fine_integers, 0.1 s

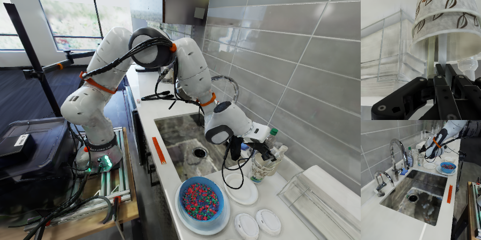R 687 -360 159, 66 -41 -63, 53 85 1, 10. Camera 123 -609 634, 33 75 -57, 93 -36 7
68727,-36022,15876,6271,21738,-2908,970

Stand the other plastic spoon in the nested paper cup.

68599,-35755,16287,6176,21798,-2929,34
